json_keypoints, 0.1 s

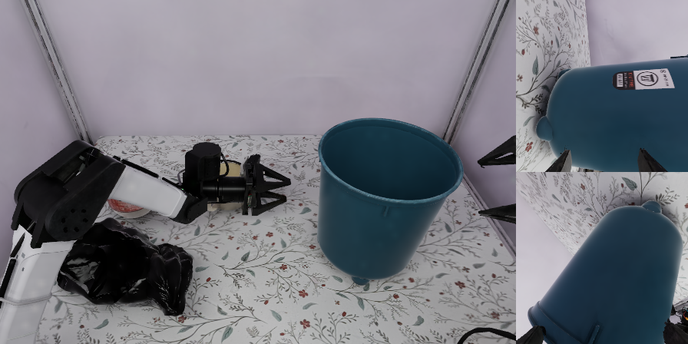R 279 -384 239, 49 58 -65, -86 20 -47, 94. L 392 -36 124, 10 -99 -13, -5 -13 99, 52. Camera -172 4 651, 77 2 -64, 1 -100 -1
{"right": {"points": [219.3, -453.1, 317.2, 327.2, -395.1, 266.3, 229.9, -372.3, 212.5]}, "left": {"points": [379.0, 82.0, 139.5, 389.7, -41.1, 159.9, 393.5, -31.6, 88.8]}}

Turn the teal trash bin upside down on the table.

{"right": {"points": [231.0, -451.5, 263.8, 332.6, -381.1, 215.1, 228.8, -345.6, 183.6]}, "left": {"points": [380.1, 64.1, 136.1, 382.5, -57.9, 164.4, 376.5, -53.5, 93.0]}}
